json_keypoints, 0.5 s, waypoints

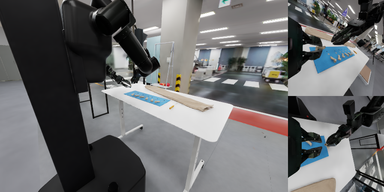R 406 156 123, -2 64 -77, 98 -13 -13, 17. L 406 215 81, 47 -76 -45, -69 1 -72, 15. Camera -281 -703 361, 66 67 -33, 71 -70 0
{"right": {"points": [407.9, 78.9, 215.7, 387.4, 158.1, 125.9, 424.2, 153.2, 121.0]}, "left": {"points": [350.4, 306.0, 134.7, 394.5, 214.8, 68.0, 418.4, 214.6, 93.2]}}

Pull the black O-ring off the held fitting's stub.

{"right": {"points": [407.5, 103.6, 198.2, 385.8, 182.6, 108.4, 424.8, 177.4, 103.1]}, "left": {"points": [352.3, 310.5, 128.4, 403.9, 218.7, 70.1, 416.1, 217.7, 85.9]}}
